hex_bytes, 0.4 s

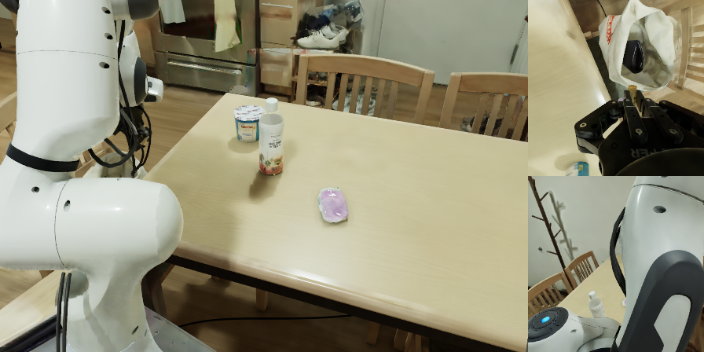R -348 666 1073, -9 97 22, -76 -21 61, 15. Camera 732, 0 58 81, 100 0 0

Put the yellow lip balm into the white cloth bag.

8F8C28A527B87E37B7FFB
